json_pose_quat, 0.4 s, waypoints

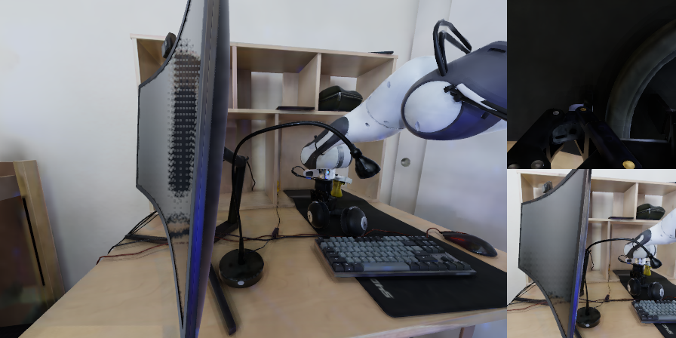R 780 -36 15, -1 0 -100, -99 -17 1, 58. Camera 125 382 342, 97 -15 -17, -16 -99 0
{"arm": {"position": [0.780, -0.036, 0.015], "rotation": [0.002, 0.765, -0.644, -0.004], "gripper": 0.058}}

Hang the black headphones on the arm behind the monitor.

{"arm": {"position": [0.783, -0.022, 0.021], "rotation": [0.001, 0.779, -0.627, -0.001]}}
